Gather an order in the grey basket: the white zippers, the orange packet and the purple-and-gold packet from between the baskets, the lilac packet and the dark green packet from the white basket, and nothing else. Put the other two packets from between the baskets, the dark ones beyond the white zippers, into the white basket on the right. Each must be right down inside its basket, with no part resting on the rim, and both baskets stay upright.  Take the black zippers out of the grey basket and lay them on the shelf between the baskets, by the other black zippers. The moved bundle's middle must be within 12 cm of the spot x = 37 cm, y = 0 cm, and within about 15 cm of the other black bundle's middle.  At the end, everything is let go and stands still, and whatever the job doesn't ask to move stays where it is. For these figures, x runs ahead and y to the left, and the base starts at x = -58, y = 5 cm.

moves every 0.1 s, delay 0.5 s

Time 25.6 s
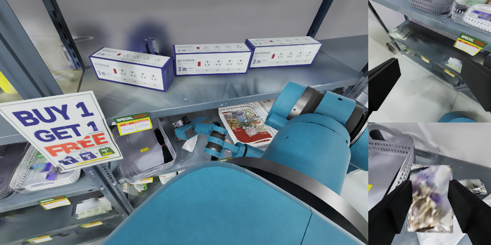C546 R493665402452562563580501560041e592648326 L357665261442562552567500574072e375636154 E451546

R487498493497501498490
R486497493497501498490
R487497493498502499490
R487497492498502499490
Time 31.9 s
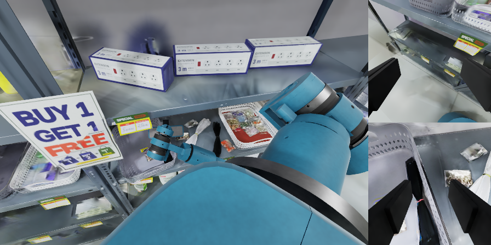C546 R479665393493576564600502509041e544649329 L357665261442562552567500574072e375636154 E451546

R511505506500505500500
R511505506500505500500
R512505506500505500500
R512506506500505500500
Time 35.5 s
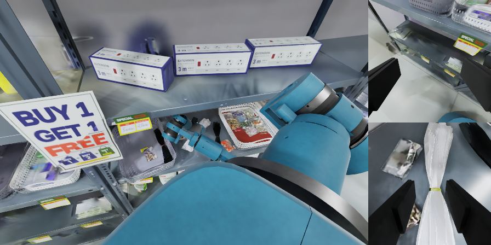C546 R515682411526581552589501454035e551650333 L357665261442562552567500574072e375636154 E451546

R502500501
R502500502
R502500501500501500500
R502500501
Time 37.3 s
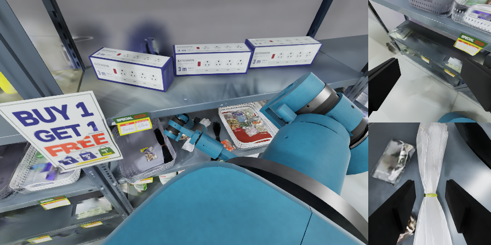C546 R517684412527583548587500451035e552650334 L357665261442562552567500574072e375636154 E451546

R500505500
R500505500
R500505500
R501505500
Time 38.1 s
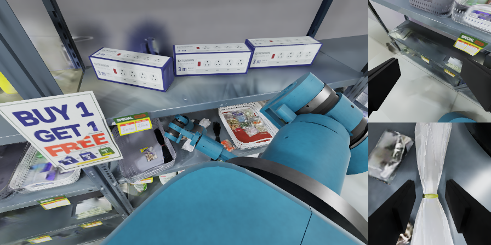C546 R517688413527583549587500451035e553650333 L357665261442562552567500574072e375636154 E451546

R500503500
R500503500
R500504500
R500506498
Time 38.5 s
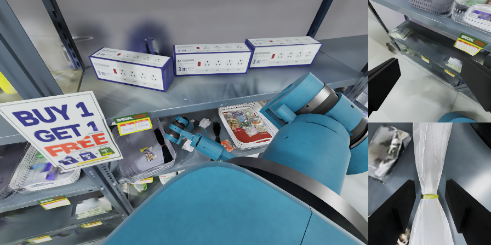C546 R518690413527583549587500451035e553651333 L357665261442562552567500574072e375636154 E451546

R500500500
R500500500
R500506497
R500502499
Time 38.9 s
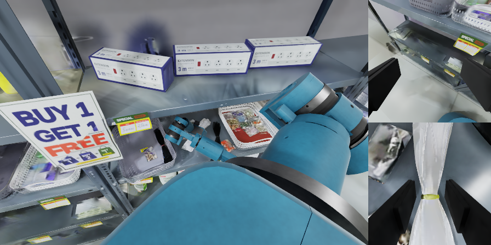C546 R517690413527583549587500451034e553651333 L357665261442562552567500574072e375636154 E451546

R500500499
R500499499
hold
R500498500
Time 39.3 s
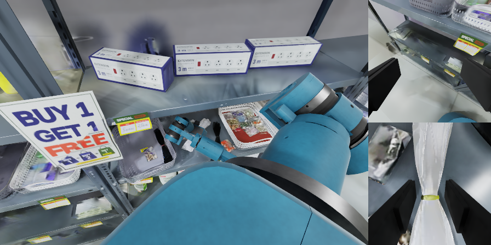C546 R518690413527583549587500451034e553651333 L357665261442562552567500574072e375636154 E451546

R500496500
R500497500501500500466
R500499500501500500466
R500499499500500500478
R500499499500500500489
R500499500500500500489
R500500500500500500489
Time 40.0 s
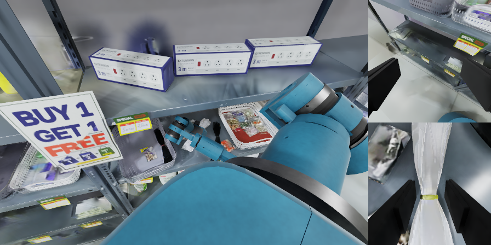C546 R518690413528583549587500451022e553651333 L357665261442562552567500574072e375636154 E451546

R497490498502497499490
R493481496505493498490
R487470494508489497490
R483461491509486496490
R480459490510484497490
R478459490510484498490
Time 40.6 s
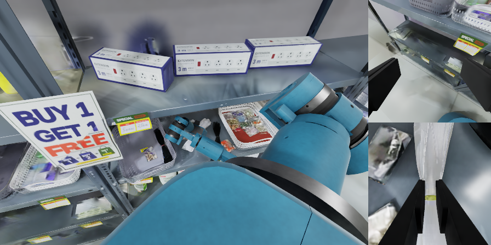C546 R517688413527582550588500453012e553651332 L357665261442562552567500574072e375636154 E451546

R474461488508483499490
R470463487506482499490
R473473488504486500490
R477481490502490501490
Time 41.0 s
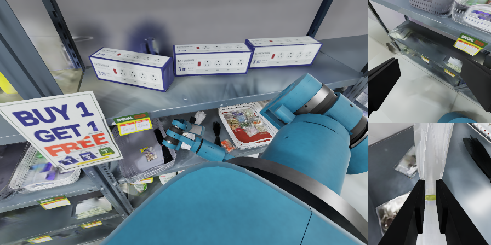C546 R510673409519573565596501471012e555651331 L357665261442562552567500574072e375636154 E451546

R487491495500495500490
R496497499
hold
hold
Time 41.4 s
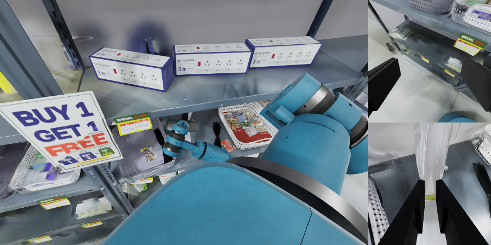C546 R500660404505567574600500492012e556651332 L357665261442562552567500574072e375636154 E451546

hold
R495498498500498500490
R489496495501496500490
R487496494501495500490
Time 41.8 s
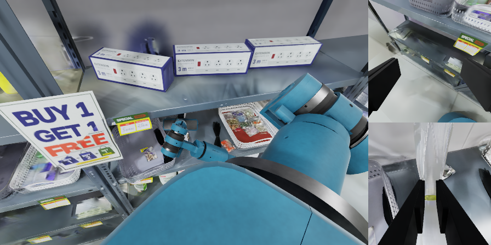C546 R496656403500566575600501499012e554650333 L357665261442562552567500574072e375636154 E451546

R487496495500495500490
R487497495500496500490
R487498495
R487499495500497500490
R486499495500496500490
R487501495
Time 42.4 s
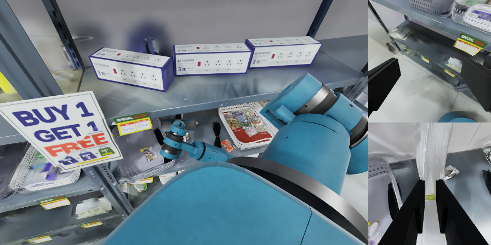C546 R492655401497566575600500504012e553650333 L357665261442562552567500574072e375636154 E451546

R487502495500498500490
R487502494
R487502495500498500490
R487503495
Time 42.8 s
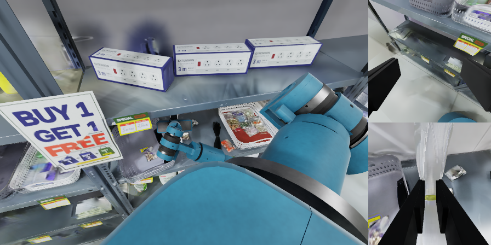C546 R486654399492566575600500510012e550650332 L357665261442562552567500574072e375636154 E451546

R488504495500498500490e494500492
R488505495
R488505496
R488505496499499500490
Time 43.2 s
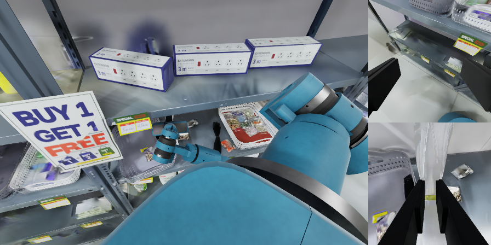C546 R480656397490566575599500513012e547649331 L357665261442562552567500574072e375636154 E451546

R488506495
R488507495499499500490
R488506496
R489507496499499500490
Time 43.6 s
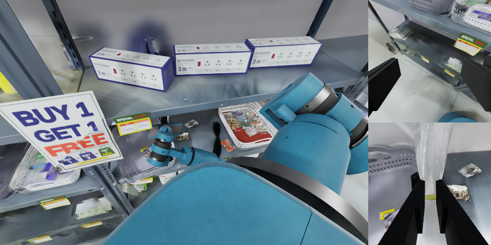C546 R475658395489566574599500515012e545649329 L357665261442562552567500574072e375636154 E451546

R490508496499498500490
R490508496498498500490
R490508496
R490508497498499500490e497498505
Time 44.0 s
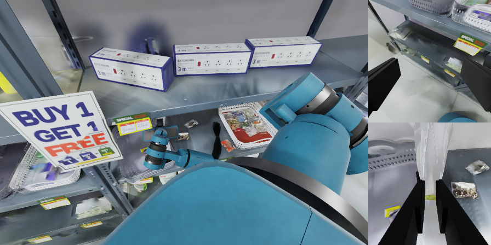C546 R470661393488567573599500516012e542649328 L357665261442562552567500574072e375636154 E451546

R490509497498498500490e498497507
R491508498498498500490
R491509497498499499490
R491510497497499499490
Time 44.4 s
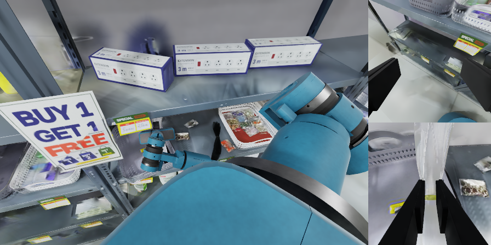C546 R466664392486569572598500519012e541649328 L357665261442562552567500574072e375636154 E451546

R491510497497498500490
R492510498497498500490
R493510497497499499490
R493511497497499499490
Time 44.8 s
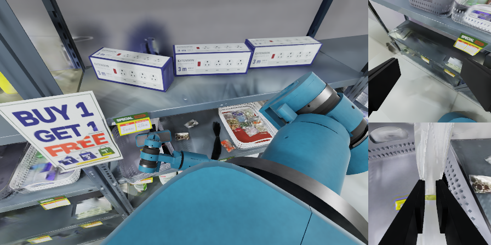C546 R462668390485571569598500521012e539648329 L357665261442562552567500574072e375636154 E451546

R492511498497498499490e499497508
R493511498496498499490e499497510
R493511499497498499490
R493511498497498499490
